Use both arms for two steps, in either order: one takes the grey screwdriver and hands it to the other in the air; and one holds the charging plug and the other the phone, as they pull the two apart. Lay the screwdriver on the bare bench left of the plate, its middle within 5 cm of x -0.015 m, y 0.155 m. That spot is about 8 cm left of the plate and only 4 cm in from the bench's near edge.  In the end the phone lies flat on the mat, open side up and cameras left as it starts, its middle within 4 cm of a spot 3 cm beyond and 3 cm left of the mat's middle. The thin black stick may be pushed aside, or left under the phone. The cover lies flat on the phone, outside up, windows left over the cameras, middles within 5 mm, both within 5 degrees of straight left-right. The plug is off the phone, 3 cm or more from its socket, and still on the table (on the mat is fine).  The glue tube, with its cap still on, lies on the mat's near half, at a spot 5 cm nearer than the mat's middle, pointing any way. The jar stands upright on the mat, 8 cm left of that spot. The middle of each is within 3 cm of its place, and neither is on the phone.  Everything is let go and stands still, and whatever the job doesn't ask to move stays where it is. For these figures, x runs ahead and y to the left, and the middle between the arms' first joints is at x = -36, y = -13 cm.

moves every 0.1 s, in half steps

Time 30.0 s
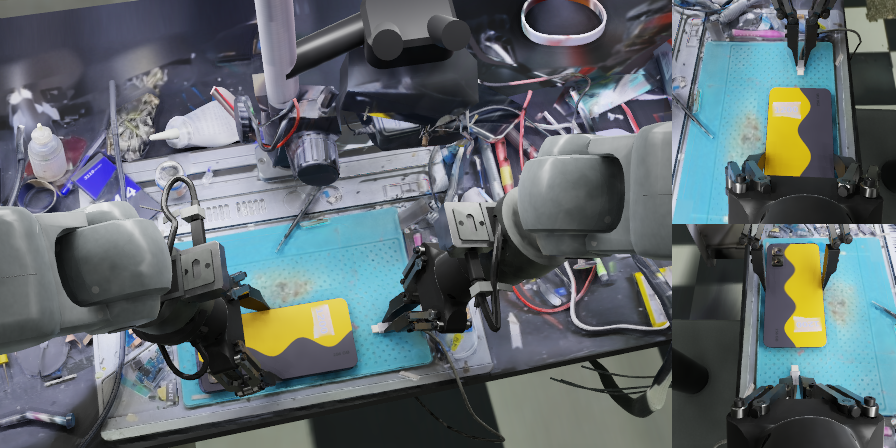C566 R515737323456589491479500598011e602600300 L486738318542590507518499402077e401609280

R500500500500500500516 L495498536
R500500500500500500513 L489498561
R500500500500500500505 L487500569502500500490
R504488501 L489500563
R508476502 L493502554e504520509
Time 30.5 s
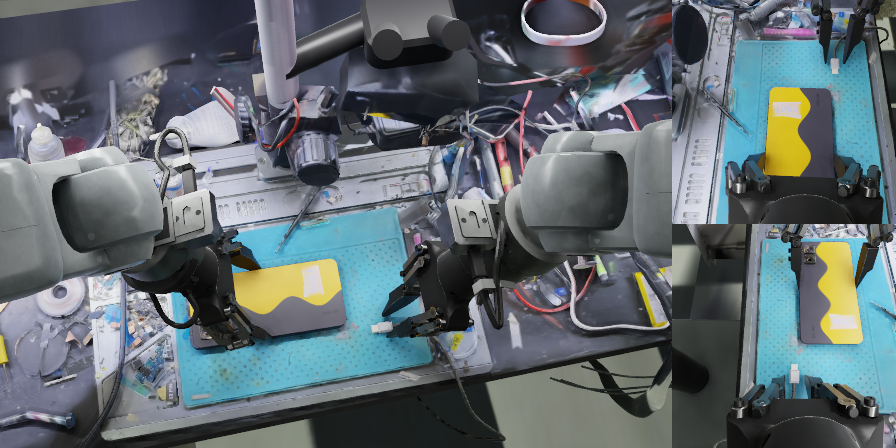C566 R516736323456589491479500598024e603599299 L484738330542591506517499401077e404609282

R516452501 L495502542e503522507
R525438499 L496502536
R538438504 L497500522500500500514
R548444504 L500500510500500500513
R540458504 L501500504500500498510
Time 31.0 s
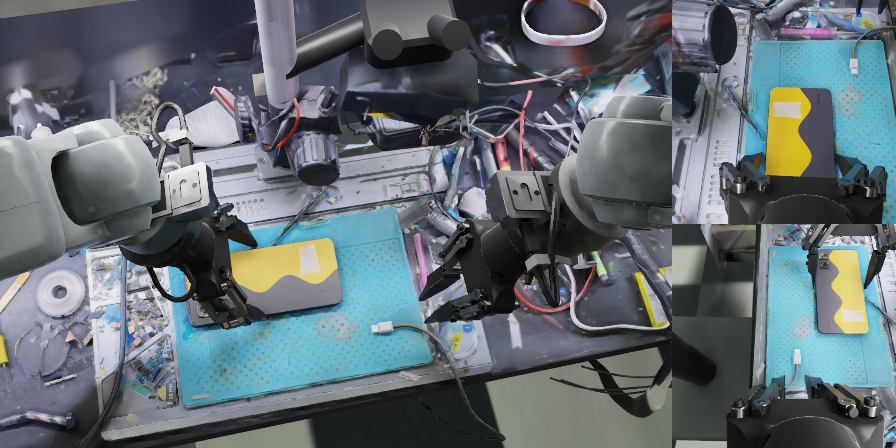C566 R525723323456589490479500598025e612593289 L483738335542590506517499401087e405611283

R536458504e546498455
R545454499e552502448
R534462503 L500486502
R522472505 L498470502
R510486500 L485450511502494498500
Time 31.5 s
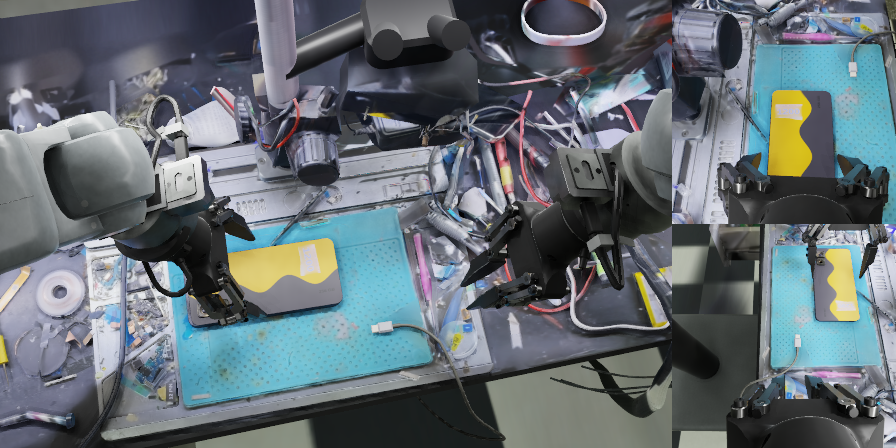C566 R534715324456589491479500598025e620592280 L482734336543590507518499402088e404610282

R500494498 L476440517503490497500
R497498495 L479454514500492498500
R497498495 L472468525503486497486e469500475
R497498497 L460474536504478493486e460510469
R497500497 L460482534504478493490
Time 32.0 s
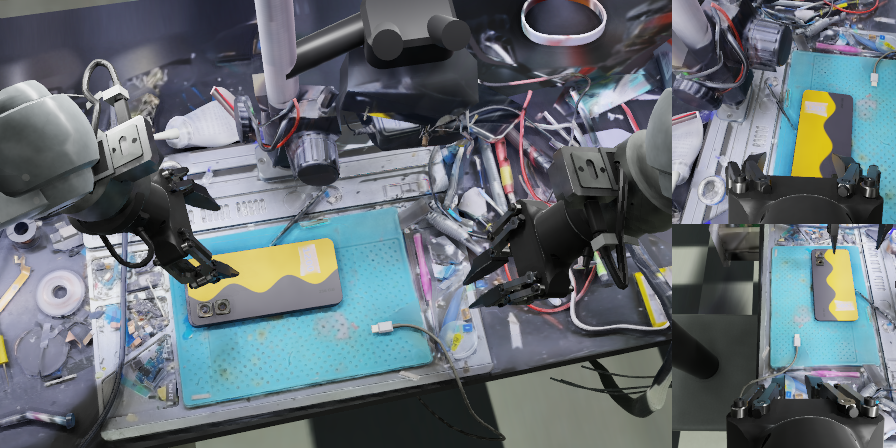C566 R534715324456589491480500598025e621592279 L473724342545588515531500405076e396607275

R497500497 L459488538504478493487
L452488545504474491489
L455494538504478493493
L460498533503482495487
L464498533503480495489
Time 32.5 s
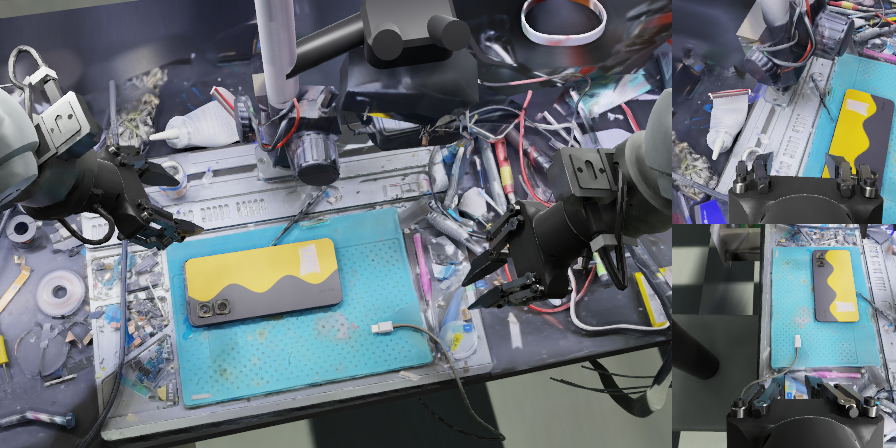C566 R534715324456589491479500598025e621592279 L463722352546585526549500413058e390610270

L460500534503480495493
L473502523501488494500
L477502520501490496491
L480502516503490497491
L483502515502492498494
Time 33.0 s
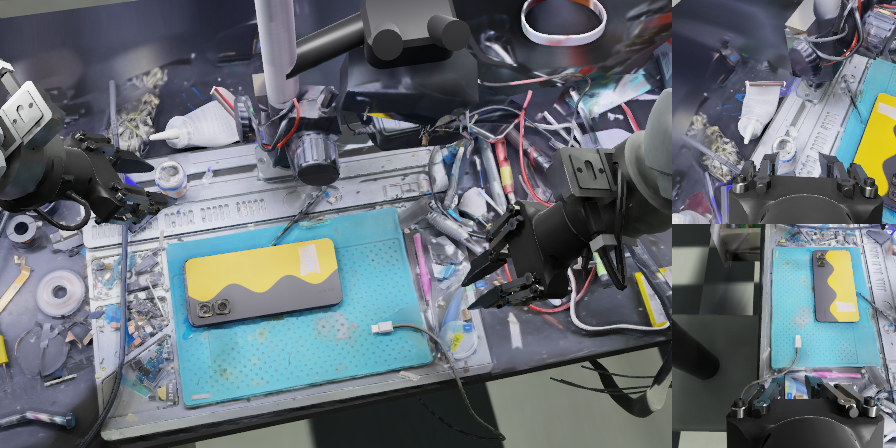C566 R534715324456589491479500598025e620592279 L456723357546583533558500418047e388612268

L485502511500494498500
L490500510500494498500
L490502508500494498500
L490502508
L490502508500496498500
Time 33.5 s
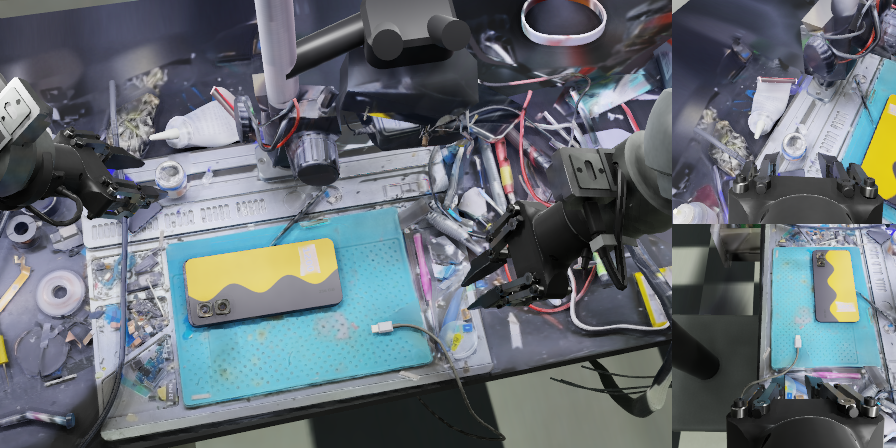C566 R534715324455589491479500598025e620592279 L454723359545582535561500421046e387613267

L490500508500494498500
L492502507
L497500503
hold
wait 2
L505512503
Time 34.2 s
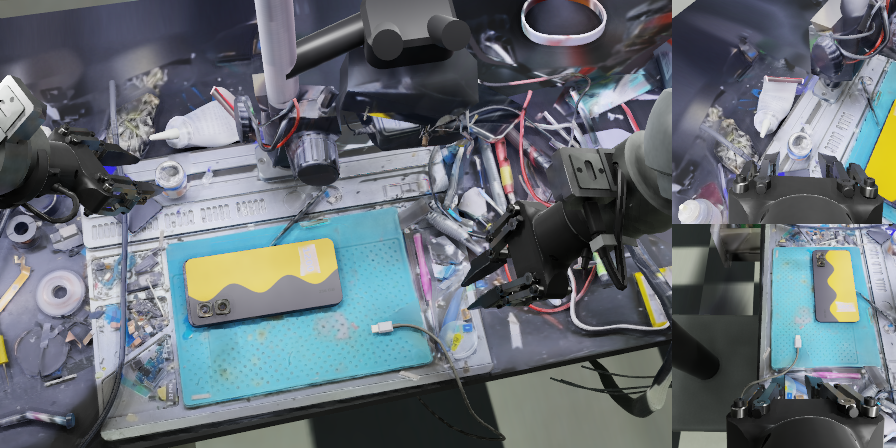C566 R534715324455589491479500598025e620592279 L453723360545582536563499422046e387614267

L511526504
L520540510
L523546517
L514528511
L506518509
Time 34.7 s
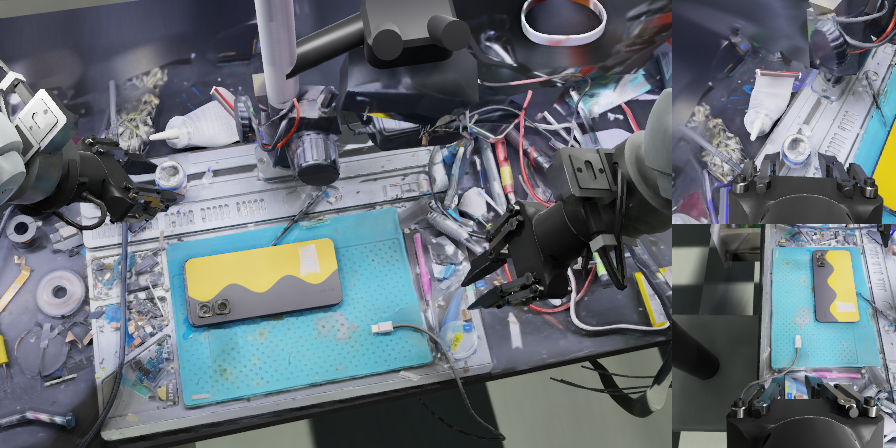C566 R534715324455589491479500598025e620592279 L457732362545582535563499422046e390619272

L507516514
L509512506502500500475e501516504
L503504503502500500475e497510497
L500500500500500498483
L500500498500500498488
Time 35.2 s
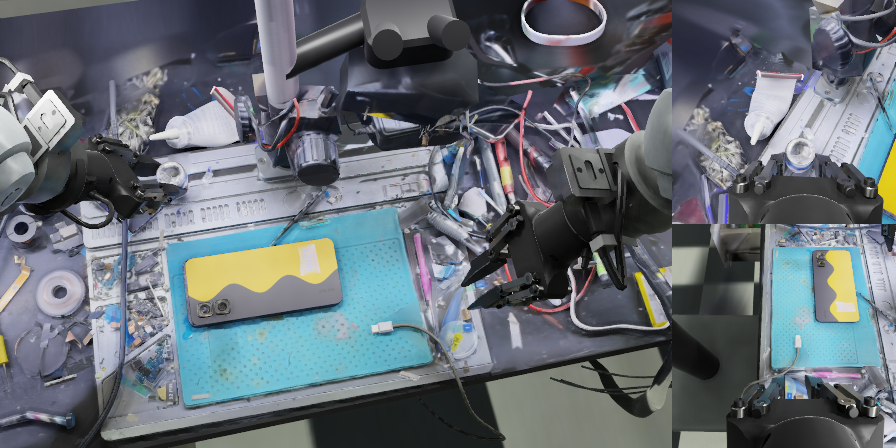C566 R534715324455589491479500598025e620592279 L458733364545581536563500422033e391621273

L500500500500500500488
L500500500500500500488
L502482498
L500462498
L503452495
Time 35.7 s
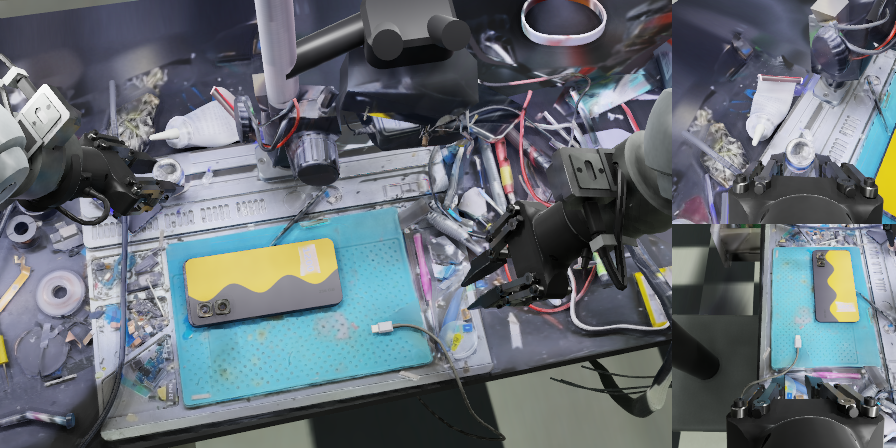C566 R534715324455589491479500598025e620592279 L458729363545582536563500422033e390619272

L504454489
L504476489
L503490497
hold
hold
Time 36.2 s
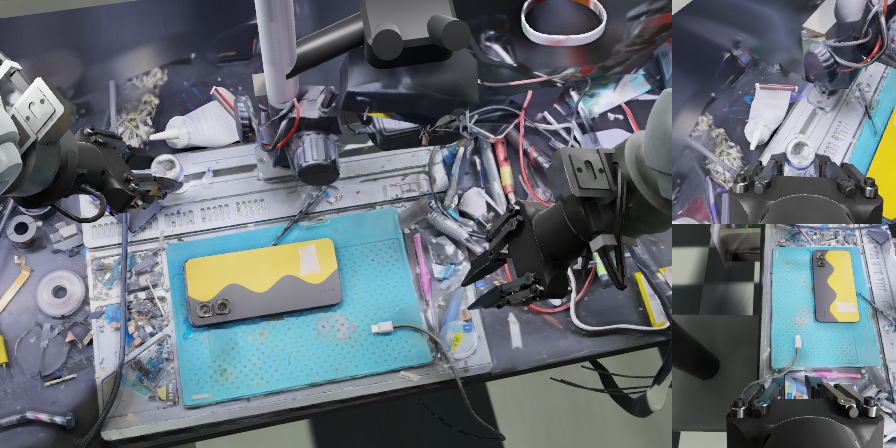C566 R534715324455589491479500598025e620592279 L458725361545581536563500422033e388616269

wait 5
L505500485
L511500470
L520500445
L525500432
L525502438
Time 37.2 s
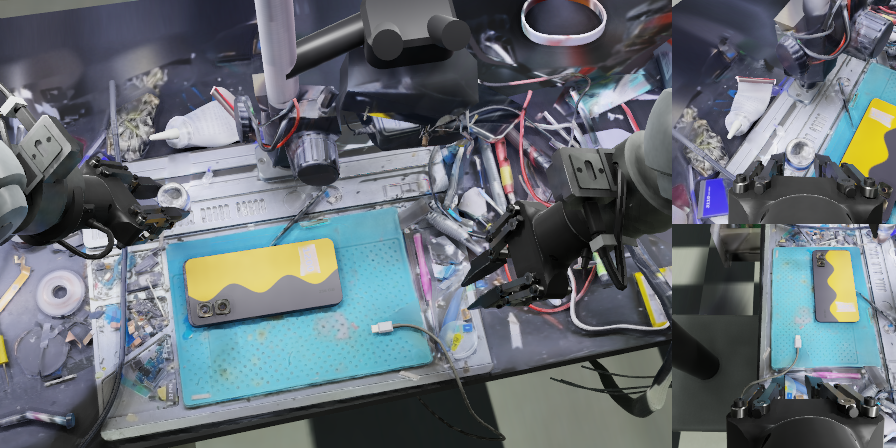C566 R534715324455589491479500598025e620592279 L461725351545581537564500423033e384615264

L525502438
L525502432
L527502428
L527500428
L527500428
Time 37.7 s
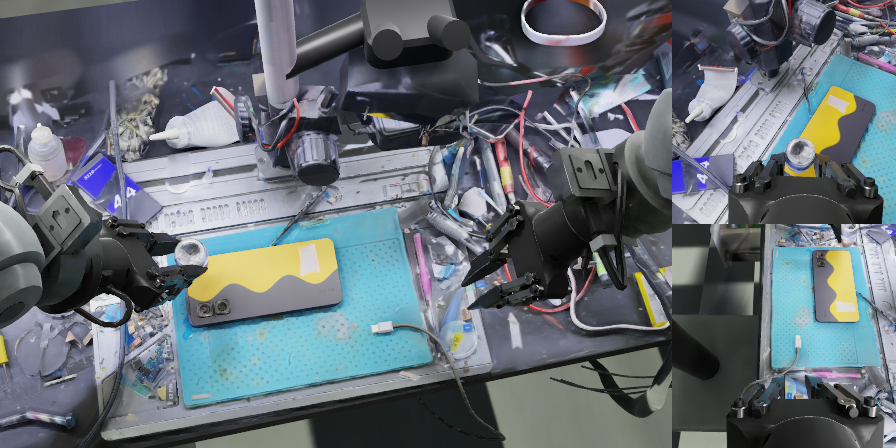C566 R534715324455589491479500598025e620592279 L467724336545581537564500423033e380616257

L527502428
L526508428
L526514428
L521516439
L517532448
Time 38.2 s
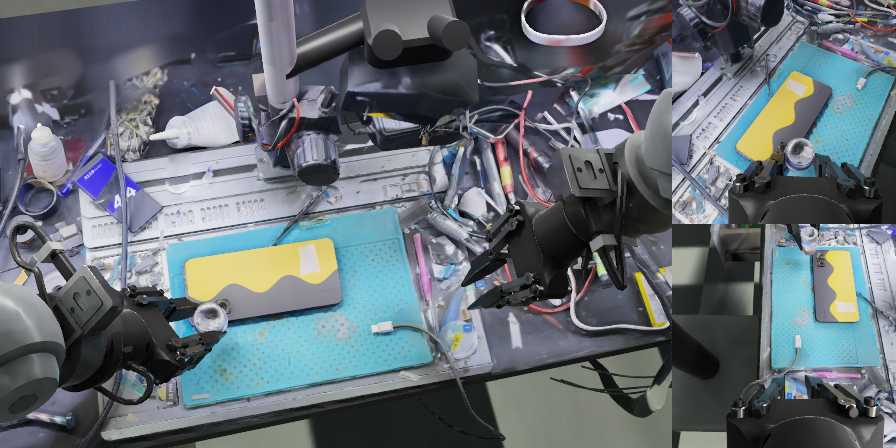C566 R534715324455589491479500598025e620592279 L472727320545581537563500423033e377617253

L511546457
L507546467
L504534482
L501518494500500500519
L498508498500500500519
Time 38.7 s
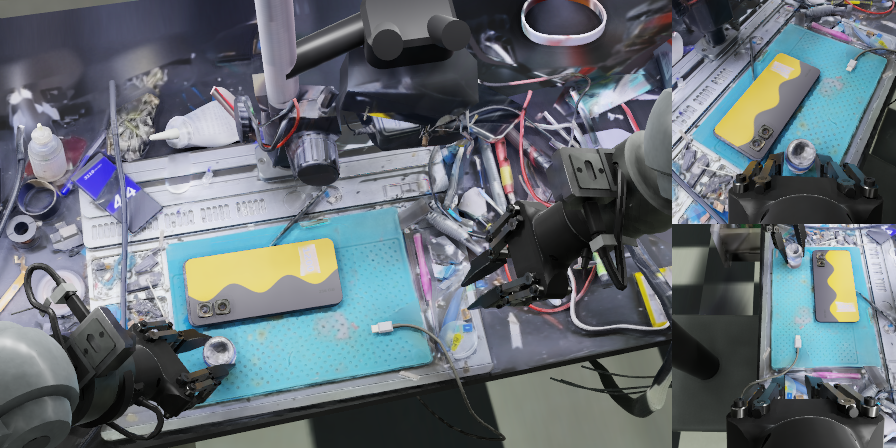C566 R534715324455589491479500598025e620592279 L473734315545581537563500423042e377621253

L500502500500500500515
Le507490508
L498488498e502484500
L496472499
L495450513503500497500
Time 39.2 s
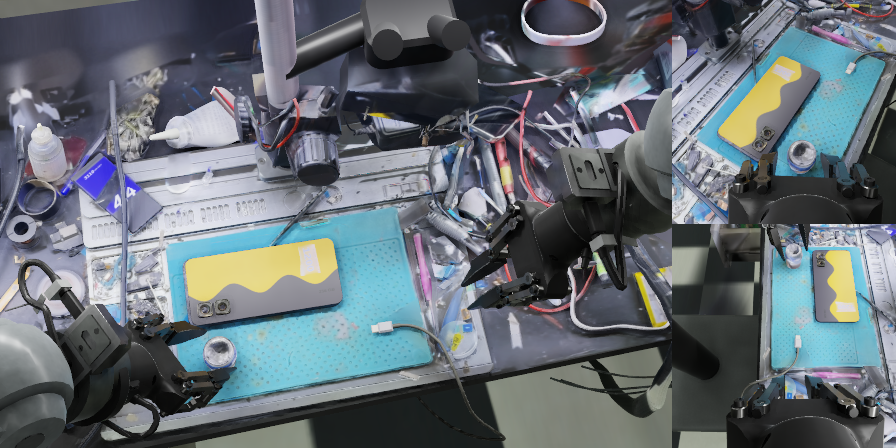C566 R534715324455589491479500598025e620592279 L472730315546581537563500423051e376619252

L495434532508500493500
L494454556514500491505
L496482569517500489505
L488500567514498491500
L490502567514500491500e499530506
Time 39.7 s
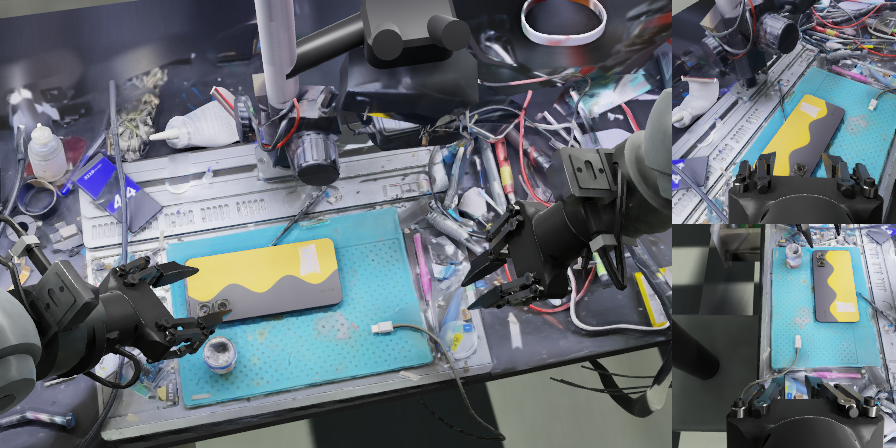C566 R534715324455589491479500598025e620592279 L472722329552572546563504422056e375618250

L493502572517500489500e500536508
L490502567514498491500
L490502565514498491507
L493500572517498489507
L490504565512498490500
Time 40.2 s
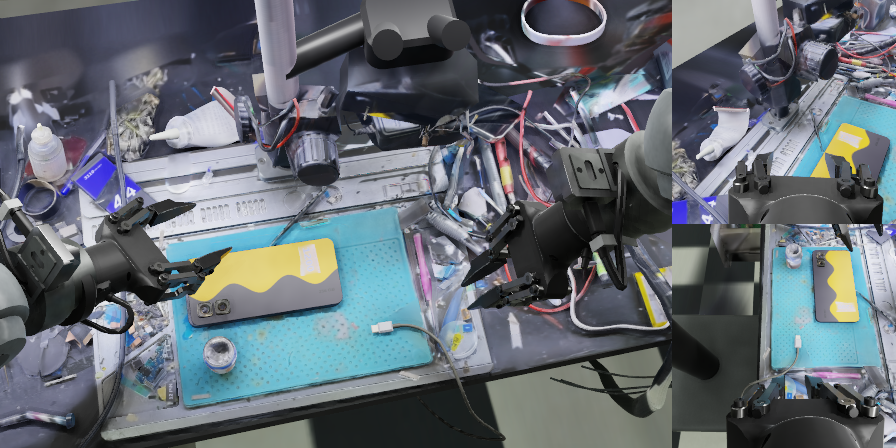C566 R534715324455589491479500598025e620592279 L470722346559559556564509424062e376625253

L490502567514500491500e507538516
L491500574517500489500e509544516
L490504567515498489500
L492502568514498491507
L493502564514498491507
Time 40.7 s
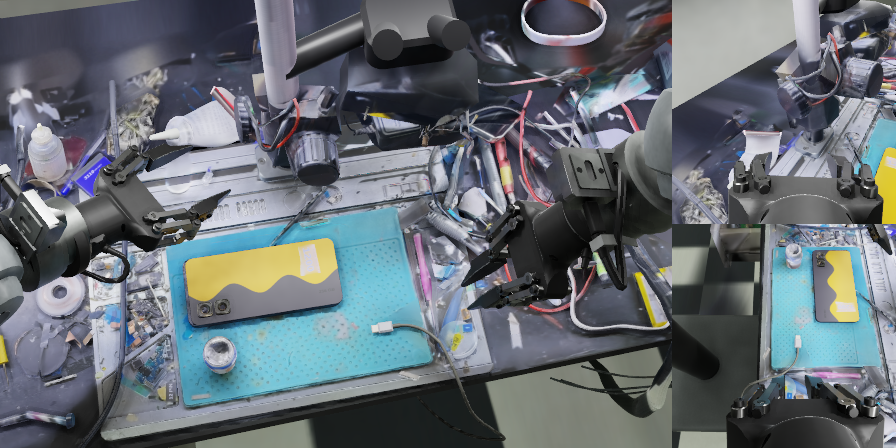C566 R534715324455589491479500598025e620592279 L469721363564545563565513425066e379633258

L492502558512500492500
L491506541507500495500
L493502535507498495500e509528508
L498500528507500495500e507528506
L499502524505500495500
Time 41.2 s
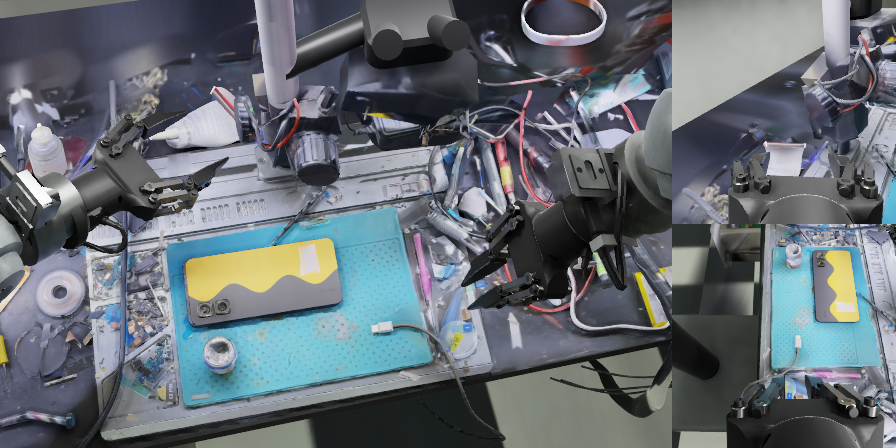C566 R534715324455589491479500598025e620592279 L468721373566537566566515426069e382639262

L499500522
L498500518505500497500
L501498516
L499504512
L501500513502500498500
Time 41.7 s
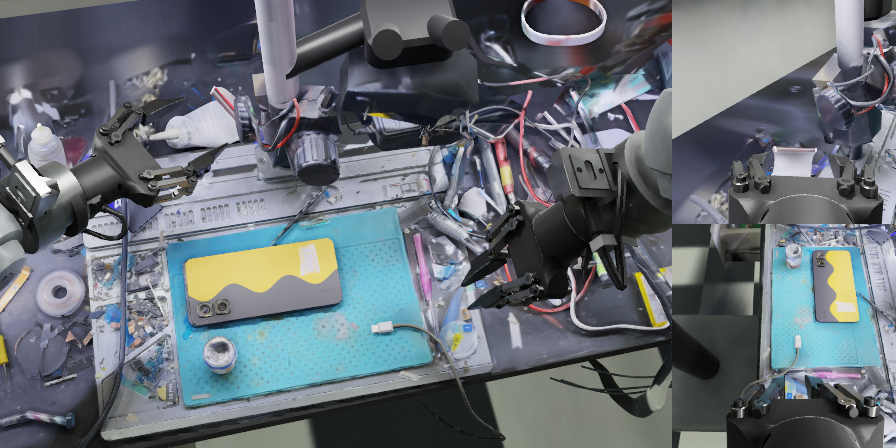C566 R534715324455589491479500598025e620592279 L467721377566534567566516427069e384641264

L501498515505500497500
L500502508
L501502504
hold
hold
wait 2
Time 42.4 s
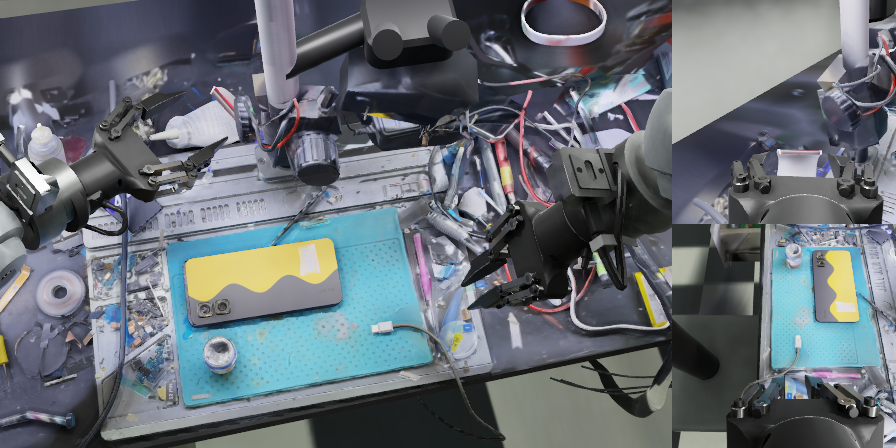C566 R534715324455589491479500598025e620592279 L467721378566532567566516427069e385642265

hold
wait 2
L507510508
L513520515
L525524526500500500505
L531522537500500500505
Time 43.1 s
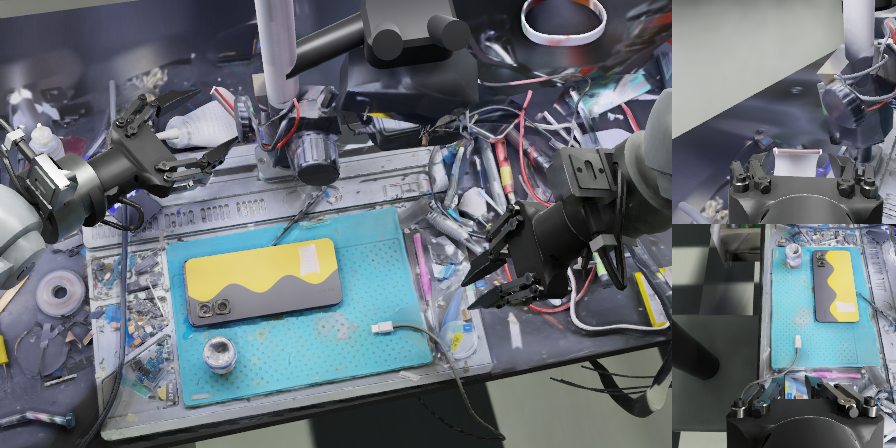C566 R534715324455589491479500598025e620592279 L471725382567532567566516427071e388645268

L526514532
L515510524
L503506513500498500470
L501500504500500500470
L498498502500500500480
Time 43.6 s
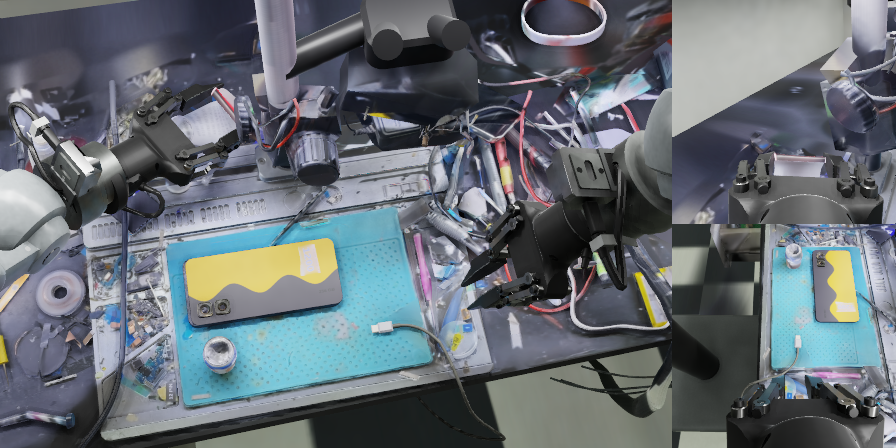C566 R534715324455589491479500598025e620592279 L475727385567532567566516426057e392647272

L498498502500500500487
L498498502500500500487
L498498502500500500487
L498482502
L496468501
L479454493e471486473
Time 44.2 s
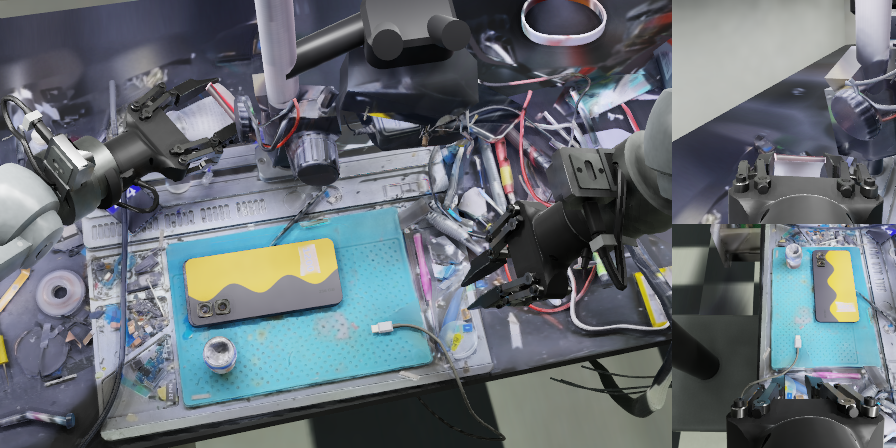C566 R534715324455589491479500598025e620592279 L473724385567533567566516426057e391645271

L463454482e462486459
L468470487
L490484490
L500488492
L493490494
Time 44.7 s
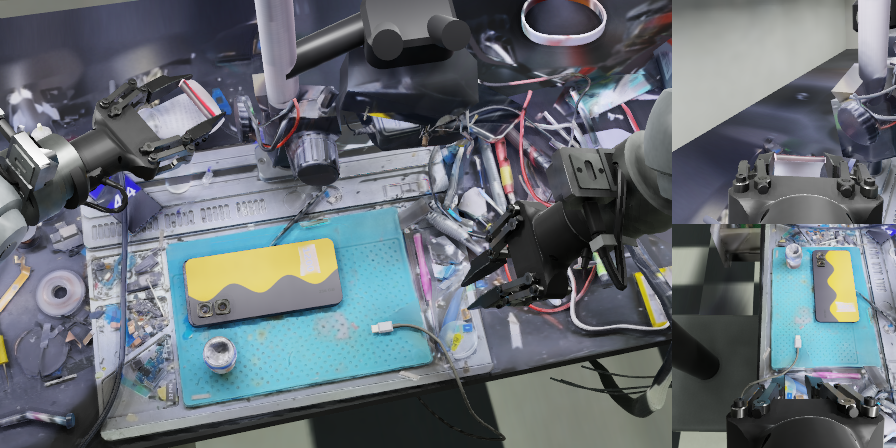C566 R534715324455589491479500598025e620592279 L467719383567532567566516427057e386643266

L493490496
L497492497
L500496498
L503498497
L502498498
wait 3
L506498481
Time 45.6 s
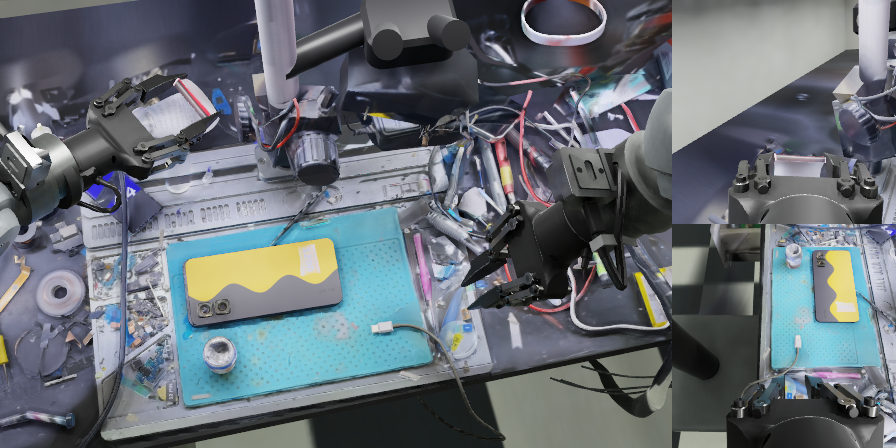C566 R534715324455589491479500598025e620592279 L466717382567532567566516427057e384643264

L512498464
L518500443500502498490
L525500432
L524500436498504498490
L530498435e479510463
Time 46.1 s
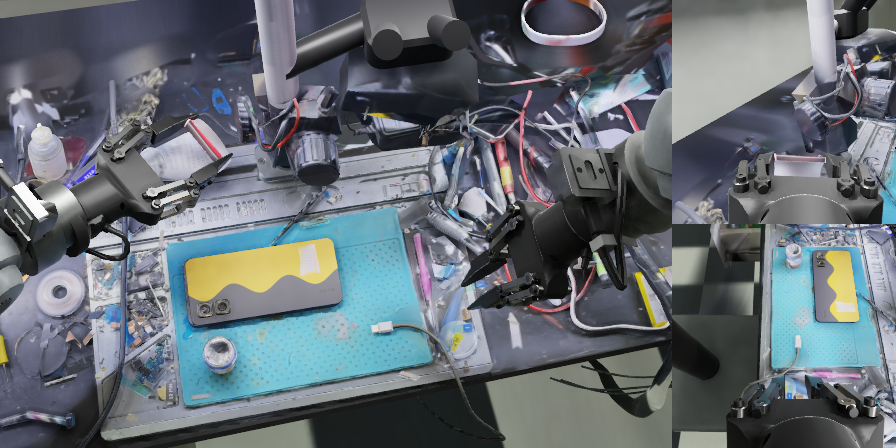C566 R534715324455589491479500598025e620592279 L470717368568532566565516426057e380642257

L530496435500502498490e480514459
L537498430
L541498431498504498490
L543500431
L543502431498504498490
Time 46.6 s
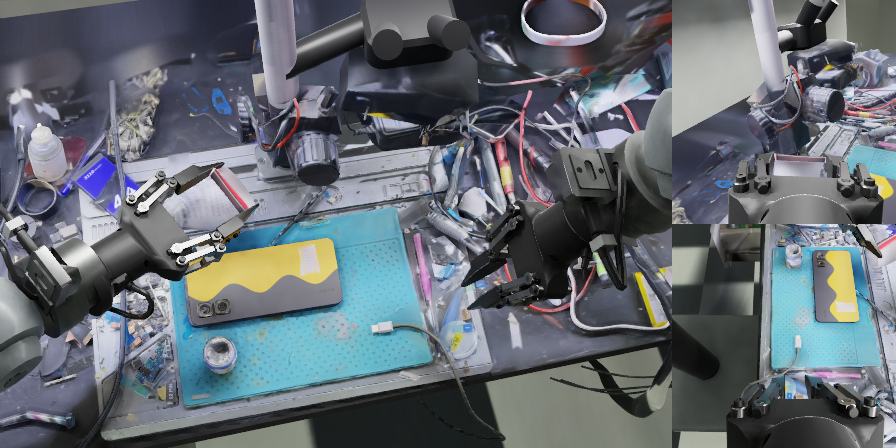C566 R534715324455589491479500598025e620592279 L479715353569530565564516425057e376643249

L547502432499506496490e491520474
L547502434e493524474
L546498438
L550496437498504498490
L549498435
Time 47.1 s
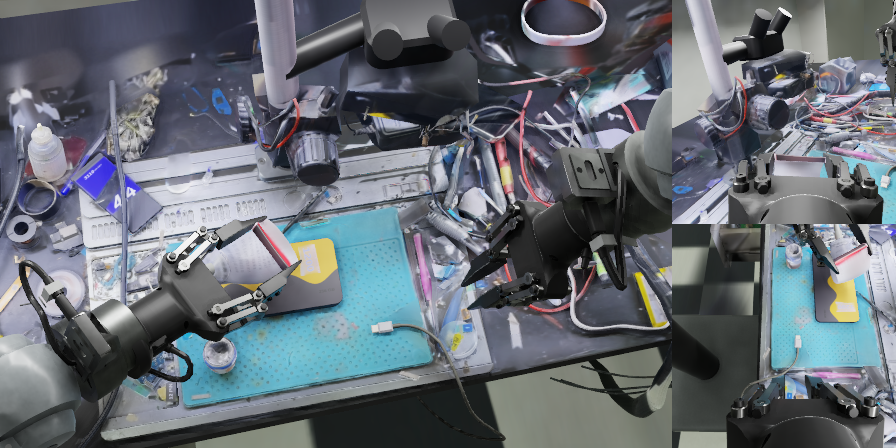C566 R534715324455589491479500598025e620592279 L490715337572529563562515423057e374646245

L544502436498502498490
L547504434498504498490e501526486
L547508434e501530486
L543502442499502496490
L534524448
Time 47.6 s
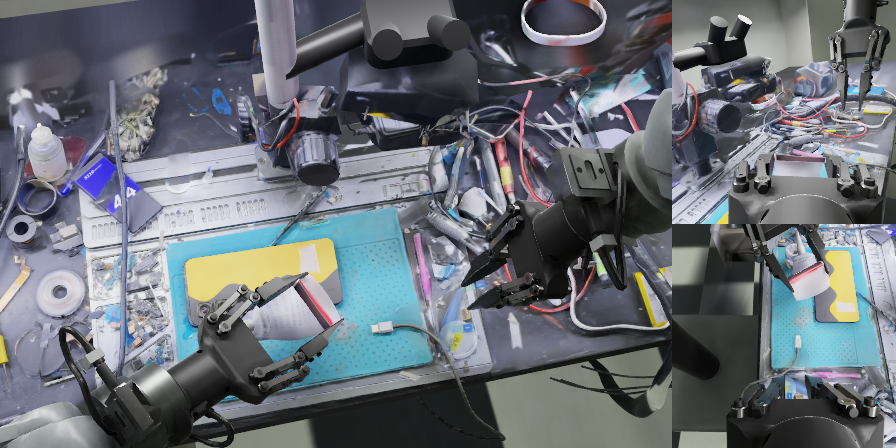C566 R534715324455589491479500598025e620592279 L500716323573528562561515422057e375651243

L526548454
L512552470
L502540488
L498522500500500500517
L498512498498500500517e500510492
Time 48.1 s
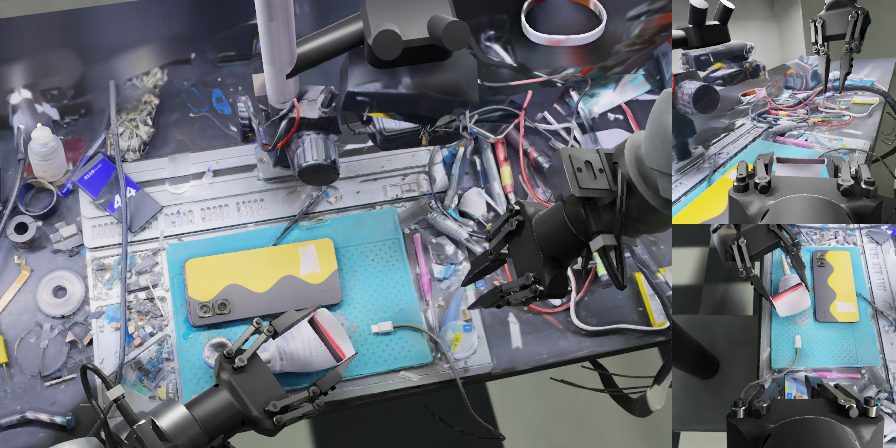C566 R534715324455589491479500598025e620592279 L503723318574527561560514421064e376655244

L498506498498500500513e500508492
L498504500
L498488500
L496474499
L486444497
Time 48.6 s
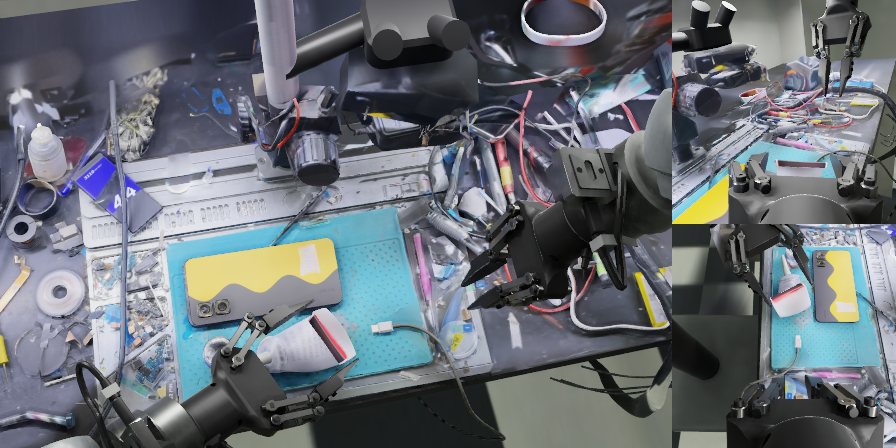C566 R534715324455589491479500598025e620592279 L502720318574528561560513421073e375654240

L475426493
L458422487
L445426480e468454409
L441434481e473458404
L444440482
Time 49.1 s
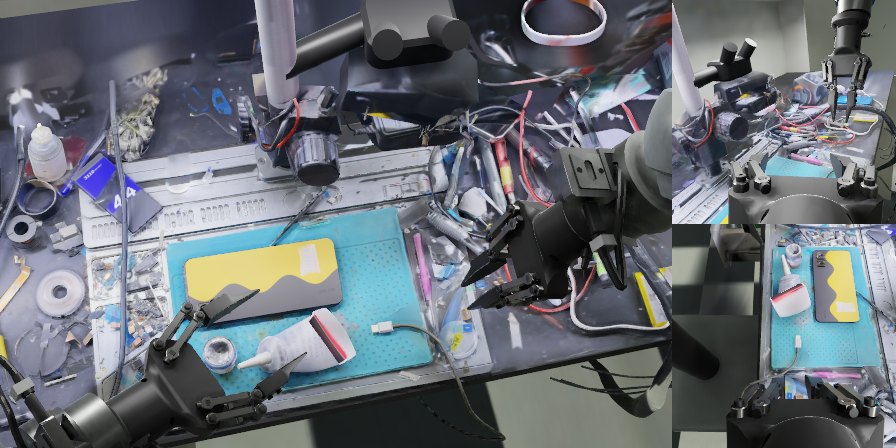C566 R534715324455589491479500598025e620592279 L489703314574528561560513421073e368643223

L462456486
L475468493
L491484496
L496494499
hold
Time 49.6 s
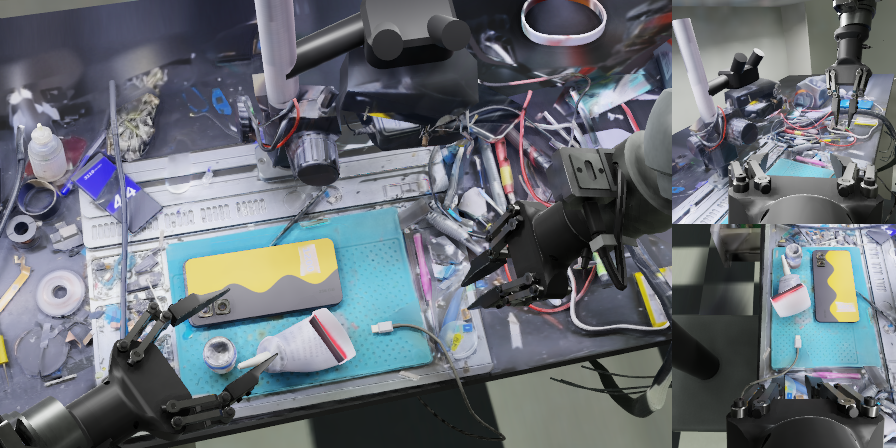C566 R534715324455589491479500598025e620592279 L484698312574528561560513421073e367638215

hold
hold
hold
hold
hold
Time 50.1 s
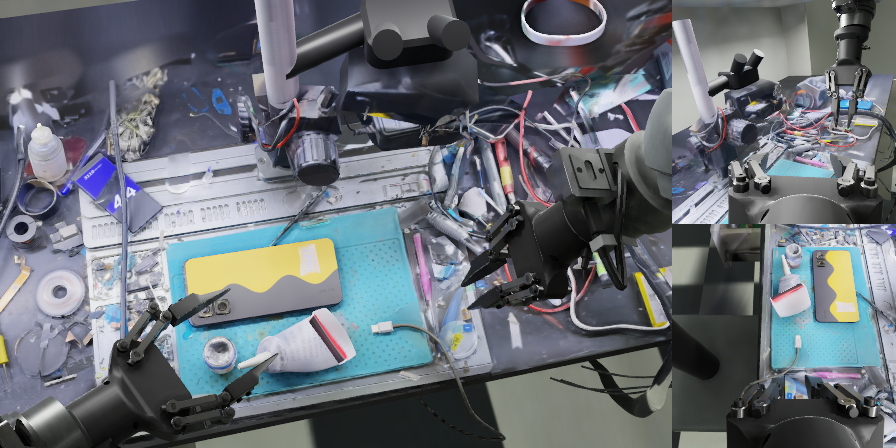C566 R534715324455589491479500598025e620592279 L484698312574528561560513421073e367638215

hold
hold
hold
hold
hold
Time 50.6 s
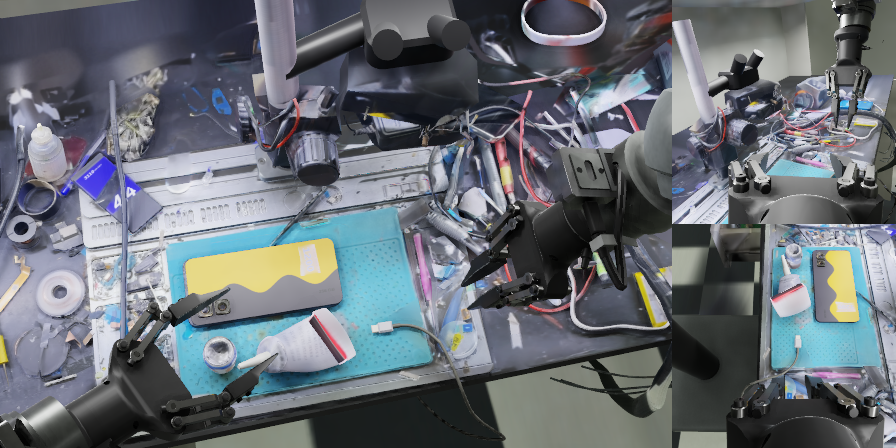C566 R534715324455589491479500598025e620592279 L484698312574528561560513421073e367638215

done
